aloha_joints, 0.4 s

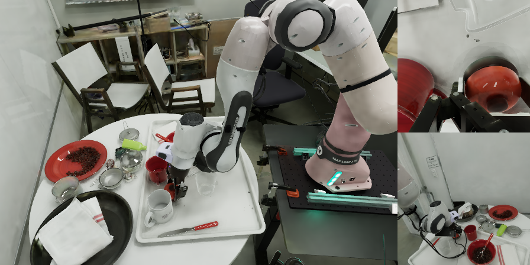R joints -8 41 12 -126 -20 179 -10, 581 93 40, 24 12 -96, -50 86 -2, 66. Camera 444 570 778, 6 -74 -67, -100 -8 0
[-0.134, 0.714, 0.204, -2.199, -0.341, 3.130, -0.172, 0.79]

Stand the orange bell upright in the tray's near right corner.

[-0.399, 0.455, 0.435, -2.345, -0.265, 2.962, -0.274, 0.31]
